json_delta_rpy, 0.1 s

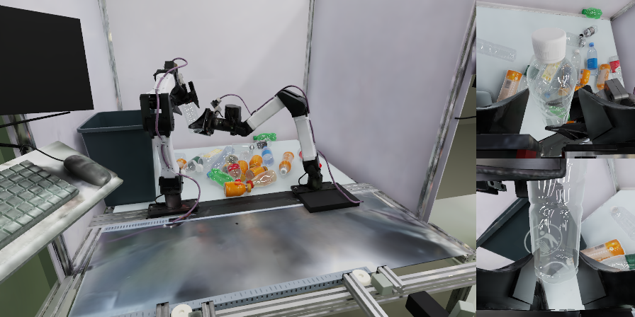R 263 191 272, 45 89 10, 76 -33 -57, 55. L 323 203 352, 75 -37 -55, -20 -91 35, 86. Camera -994 251 608, 91 -19 -37, -22 -98 -2

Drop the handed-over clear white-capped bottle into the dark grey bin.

{"right": {"grip": 0.17}, "left": {"position": {"x": 2.4, "y": -0.7, "z": -1.8}, "grip": 1.00}}
